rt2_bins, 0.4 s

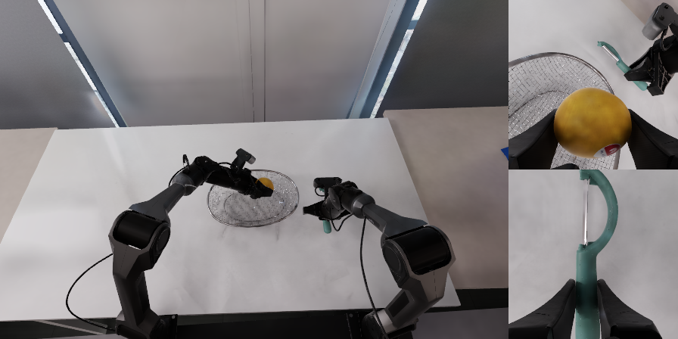R 322 -208 53, 20 0 -98, 1 -100 0, 20. L 378 -9 141, 10 -77 -63, -76 -47 46, 60. Camera -86 7 923, 56 1 -83, -1 -100 -2

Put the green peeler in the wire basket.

0 136 149 150 132 118 166 255 129 128 127 128 127 128 208
